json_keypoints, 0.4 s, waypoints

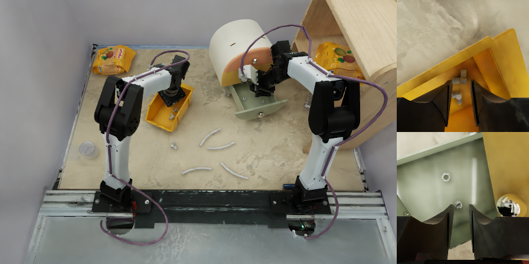R 431 -189 76, 20 52 -83, 97 -2 23, 25. L 418 153 25, 40 22 -89, 59 -81 7, 33. Camera -168 31 879, 46 1 -89, 1 -100 -1
{"right": {"points": [406.3, -251.1, 175.4, 408.6, -188.8, 70.4, 452.8, -189.7, 80.6]}, "left": {"points": [369.8, 126.5, 132.2, 433.4, 131.4, 27.2, 402.3, 174.1, 23.6]}}

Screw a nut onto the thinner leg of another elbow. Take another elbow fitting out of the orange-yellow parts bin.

{"right": {"points": [407.0, -251.7, 164.1, 407.0, -189.9, 58.8, 450.7, -190.1, 68.2]}, "left": {"points": [369.6, 126.8, 126.3, 431.7, 132.2, 20.5, 401.3, 174.2, 17.6]}}
